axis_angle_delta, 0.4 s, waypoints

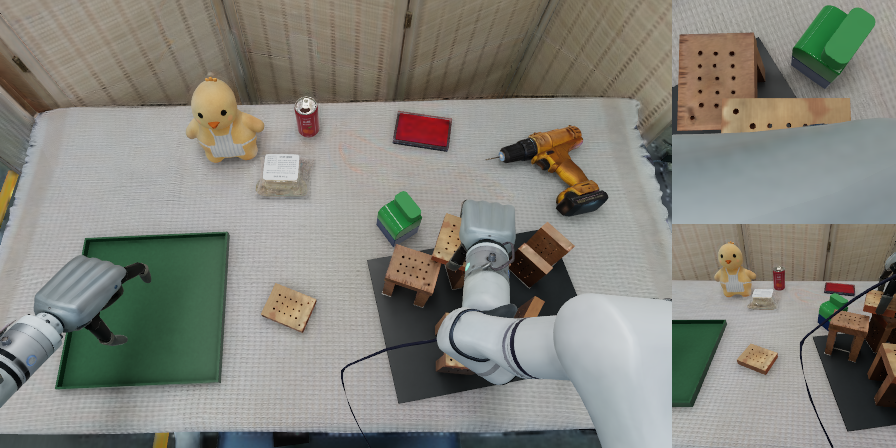R 494 -235 147, 15 38 -91, 92 -39 -1, 87, tips -23 76 141, -27 150 150, -37 81 95, -41 87 70, -53 92 57. L 381 301 201, -9 -33 -94, 97 -26 0, 85, tips 0 75 139, 12 150 148, 23 82 97, 37 84 82, 59 86 88. Camera 197 -27 902, 41 1 -91, -3 -100 -2

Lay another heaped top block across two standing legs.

right position: 0.1 -13.4 -0.2; rotation: 0.00 -0.01 -1.00 21.9; gripper: 4.2; thumb: 0.0 0.0 0.0; index: 0.0 0.0 0.0
left position: 0.0 0.0 0.0; rotation: -0.70 -0.62 -0.35 0.1; gripper: 9.0; index: 0.0 0.0 0.0
